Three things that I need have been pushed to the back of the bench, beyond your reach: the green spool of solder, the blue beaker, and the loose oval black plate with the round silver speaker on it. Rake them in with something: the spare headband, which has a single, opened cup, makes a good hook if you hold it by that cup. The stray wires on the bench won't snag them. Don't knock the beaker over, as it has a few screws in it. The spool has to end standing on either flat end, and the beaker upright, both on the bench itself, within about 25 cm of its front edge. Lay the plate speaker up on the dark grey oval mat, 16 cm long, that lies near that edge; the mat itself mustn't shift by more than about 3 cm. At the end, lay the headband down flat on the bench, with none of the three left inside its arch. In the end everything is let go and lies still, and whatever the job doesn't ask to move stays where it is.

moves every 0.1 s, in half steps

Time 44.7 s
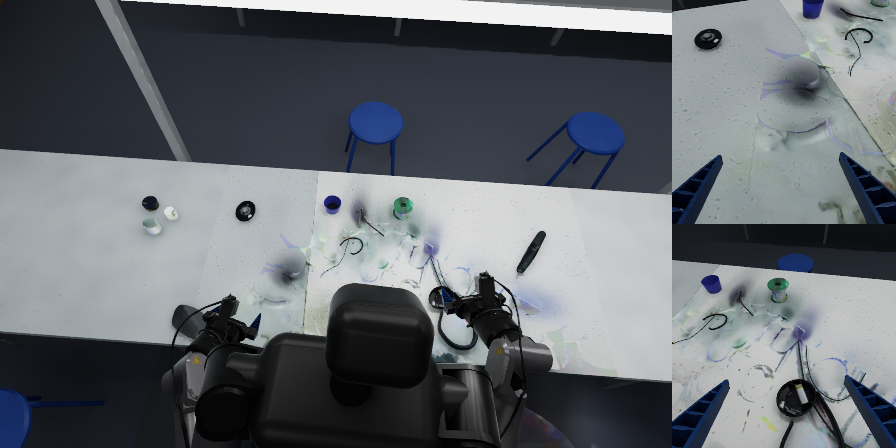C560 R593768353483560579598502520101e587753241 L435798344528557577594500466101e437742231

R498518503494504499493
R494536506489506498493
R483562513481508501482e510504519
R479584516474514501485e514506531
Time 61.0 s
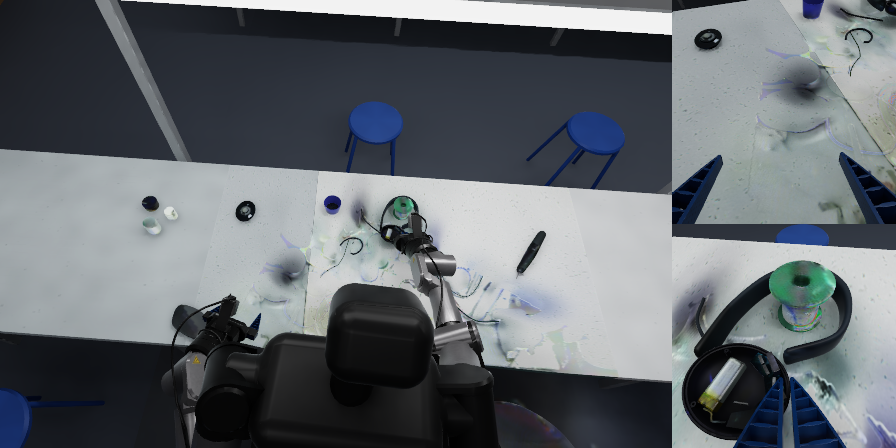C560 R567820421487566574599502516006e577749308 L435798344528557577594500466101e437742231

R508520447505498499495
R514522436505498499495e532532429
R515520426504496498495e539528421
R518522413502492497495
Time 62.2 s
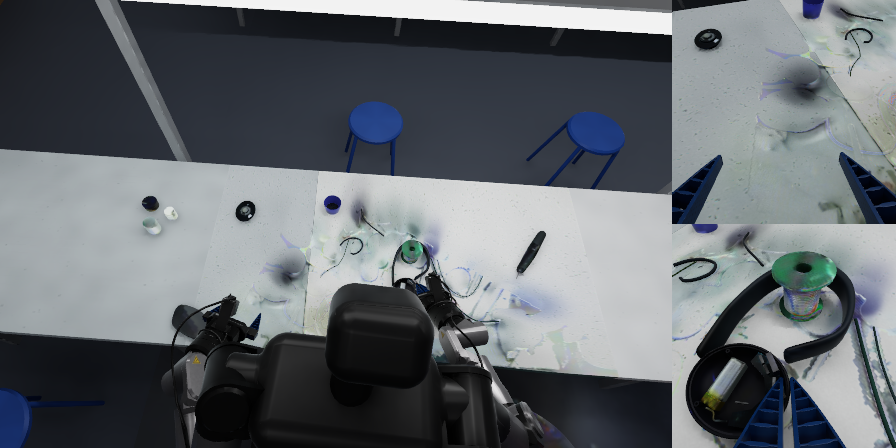C560 R576822371475562575595500532006e603749260 L435798344528557577594500466101e437742231

R518510393497488498496
R520510394497488498496
R517510392496490500496
R518510393497490498496e549430468
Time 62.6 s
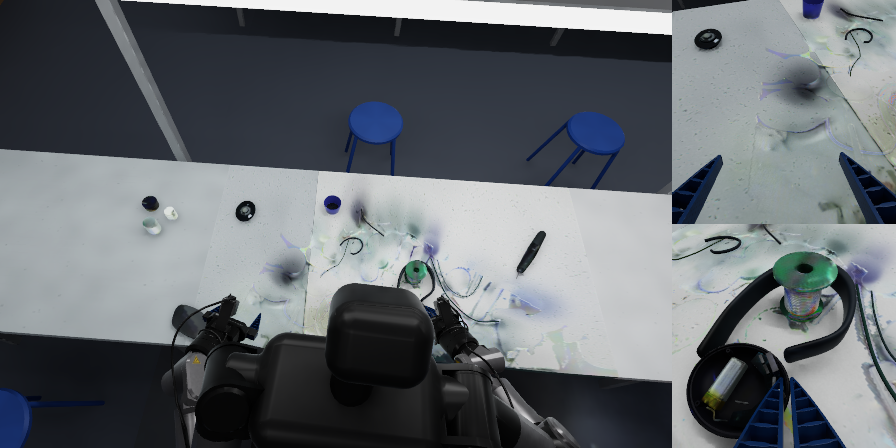C560 R580822351470562573592499539006e614737250 L435798344528557577594500466101e437742231

R516510393497488498496
R514510397497488498496
R511510421496492500496
R506510441496494500496e524462510
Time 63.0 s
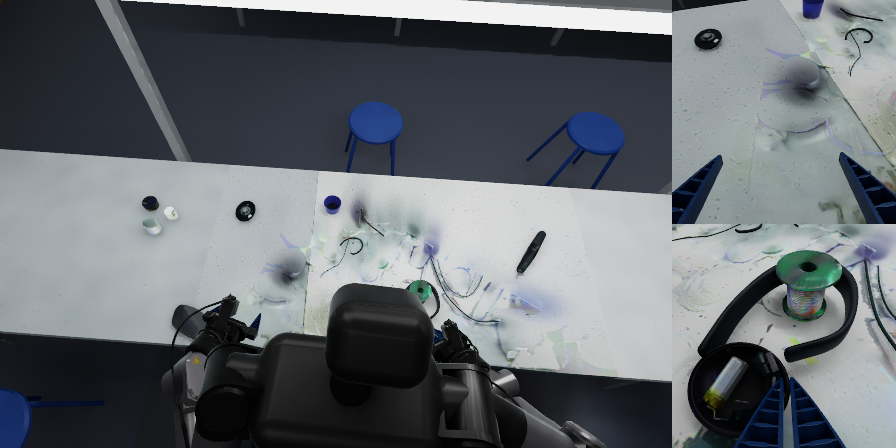C560 R582823336466562570590499544005e620726247 L435798344528557577594500466101e437742231

R505506468e516478512
R502506485
R500504496
R500504496
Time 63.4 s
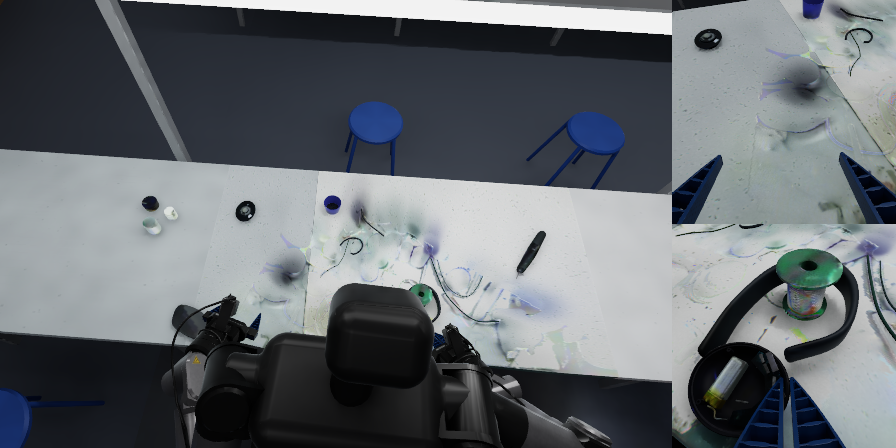C560 R583823332465563569589499545005e622724249 L435798344528557577594500466101e437742231

R500504496
R500504496
R500504496
R500502496
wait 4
R495498516
R493496533
R491476536
R494456531
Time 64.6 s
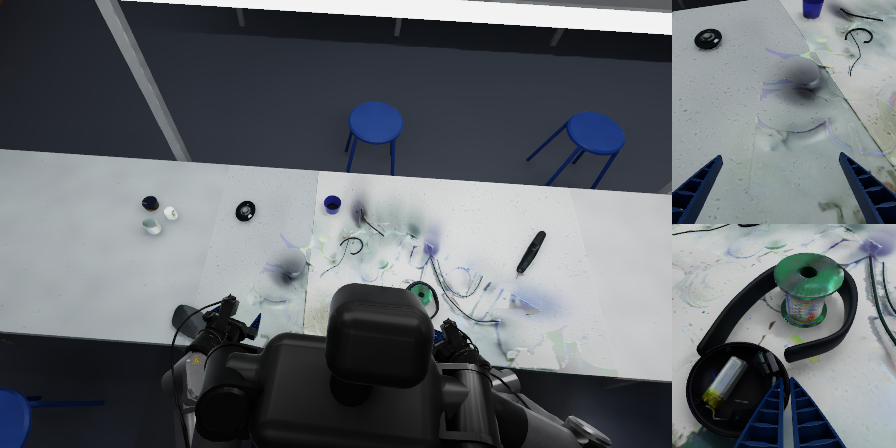C560 R582821336465564568589500546006e622724248 L435798344528557577594500466101e437742231

R496430519
R499412509
R491420516
R482438522
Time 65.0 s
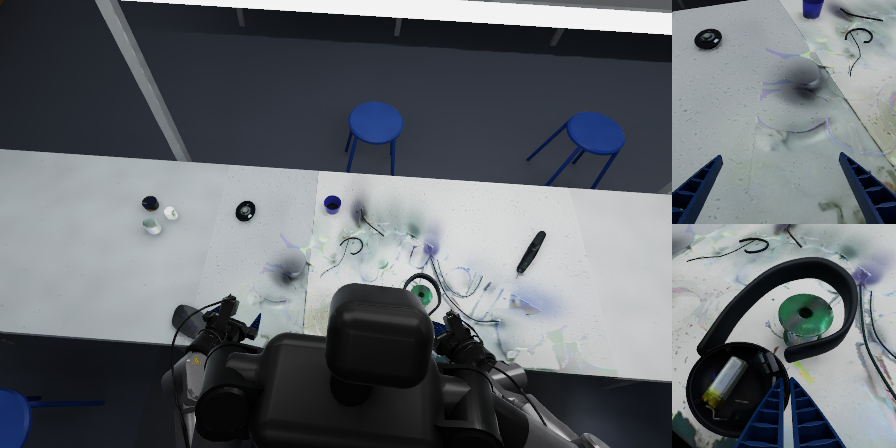C560 R580808338465565568589500546006e620721242 L435798344528557577594500466101e437742231

R461462544502500504496
R443482562501498503496
R421492584502496504496
R409492597504496505496
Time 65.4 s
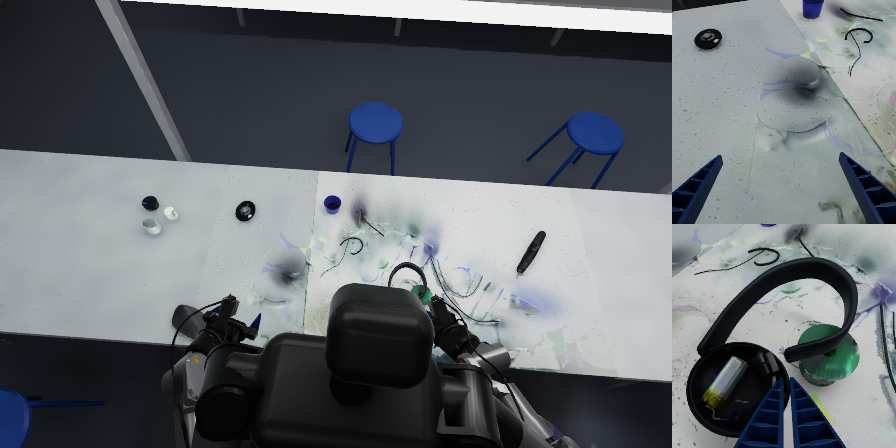C560 R568807348463566565588502548006e612735245 L435798344528557577594500466101e437742231

R403496599501496505496
R402496598
R402496598502496504496e427578590
R400496597500494504496
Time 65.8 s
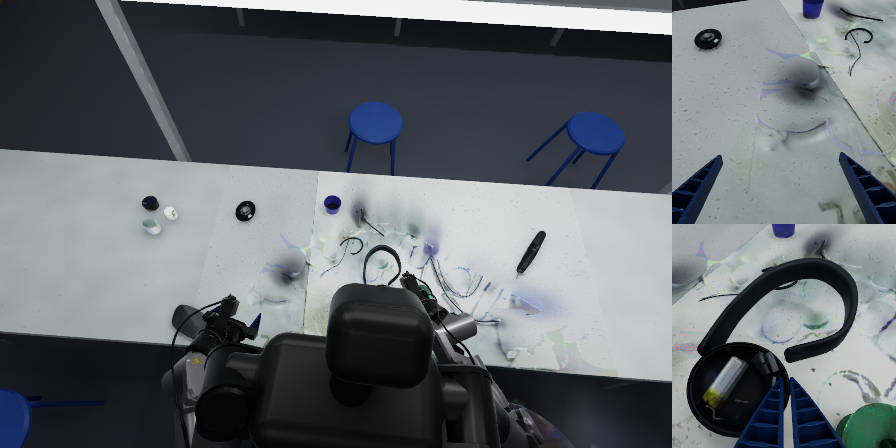C560 R549809366460567563586504550005e599752261 L435798344528557577594500466101e437742231

R403496596500496504496
R400496597501496505496
R403498592500494504496
R408496587500494504496
